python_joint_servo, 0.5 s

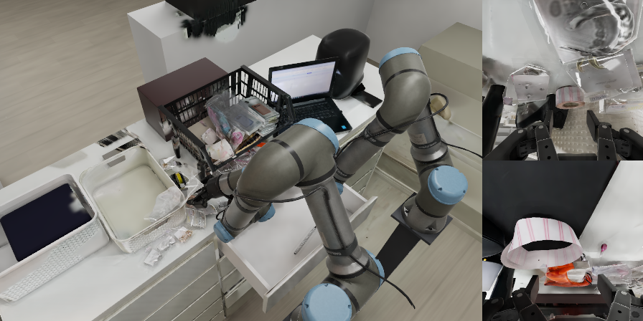R joints -49 -123 -127 22 67 203, 609 -84 477, 70 12 -71, -17 99 0, 83. L joints -88 -126 -125 28 118 -205, 613 315 486, 60 49 -63, -63 78 0, 52. Camera -67 642 1538, 50 -42 -76, -65 -76 0
right.servo_j([-0.850, -2.151, -2.215, 0.377, 1.164, 3.546])
right.gripper.move(0.083)
left.servo_j([-1.544, -2.206, -2.187, 0.488, 2.061, -3.575])
left.gripper.move(0.052)

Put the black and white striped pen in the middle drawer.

right.servo_j([-0.875, -2.232, -2.153, 0.404, 1.181, 3.526])
left.servo_j([-1.529, -2.264, -2.163, 0.527, 2.050, -3.564])
